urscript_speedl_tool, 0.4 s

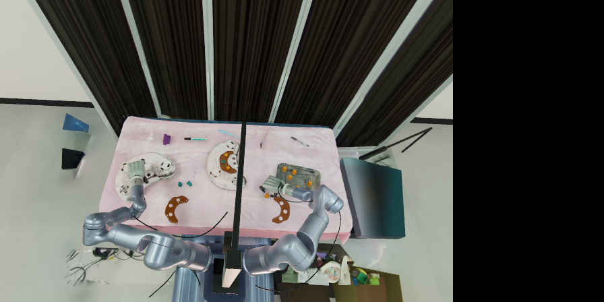R 264 1339 521, -21 93 -31, -83 0 56, 33, tips -21 93 121, -36 123 139, -40 79 98, -50 82 79, -68 78 74. L -399 1235 590, 15 96 22, -26 -17 95, 96, tips -8 65 137, 4 153 140, 15 78 86, 28 81 72, 46 79 68. Camera 1382, 2 86 51, 100 -3 0

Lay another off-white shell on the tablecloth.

speedl(in_tool([0.000, 0.000, 0.000, 0.00, 0.00, 0.00]), a=5) # right
rq_move(163) # right
set_thumb([0.000, 0.000, 0.000]) # right
set_index([0.000, 0.000, 0.000]) # right
set_middle([0.000, 0.000, 0.000]) # right
set_ring([0.000, 0.000, 0.000]) # right
set_little([0.000, 0.000, 0.000]) # right
speedl(in_tool([0.024, 0.001, 0.003, -0.01, -0.03, -0.05]), a=5) # left
rq_move(22) # left
set_thumb([0.000, 0.000, 0.000]) # left
set_index([0.000, 0.000, 0.000]) # left
set_middle([0.000, 0.000, 0.000]) # left
set_ring([0.000, 0.000, 0.000]) # left
set_little([0.000, 0.000, 0.000]) # left
